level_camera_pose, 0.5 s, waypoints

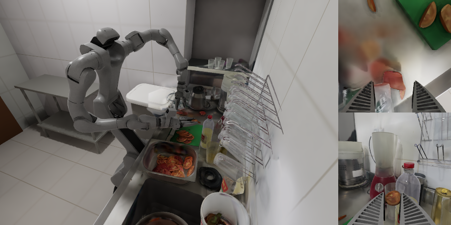R 167 668 872, 95 18 26, 27 -2 -96, 30. L 103 807 1257, 0 100 0, -83 0 -55, 78. Camera 878, 0 56 83, 100 0 0
R542667468595518526527498404030 L526702564500600500417500445078

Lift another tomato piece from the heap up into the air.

R544667439598518509510498400026 L524708566500600500400500499080
